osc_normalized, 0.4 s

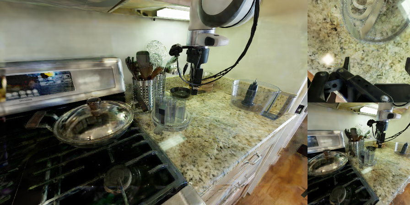R 549 139 173, 1 -2 -100, 79 -61 2, 88. Camera 199 507 365, 78 -42 -46, -47 -88 0

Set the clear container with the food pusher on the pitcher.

[0.030, 0.250, -0.043, 0.010, -0.013, -0.277, -1.00]
